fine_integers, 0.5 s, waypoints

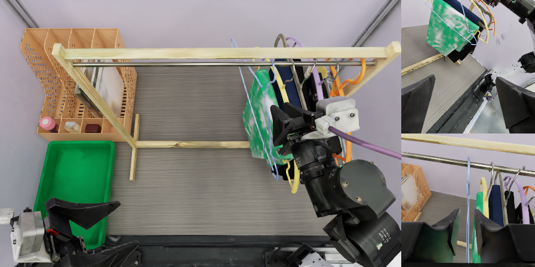R 312 -152 527, 97 25 1, 25 -97 1, 24. L 103 149 481, 61 -79 4, -72 -54 43, 89. Camera 85 3 970, 37 0 -93, 0 -100 0
31177,-15214,52665,-20777,-2783,-21004,2382,10259,14851,48121,16703,-3936,13871,8940

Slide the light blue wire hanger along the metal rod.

30969,-15500,53506,-20467,-2686,-21240,2258,10258,14852,48125,16701,-3936,13871,8940
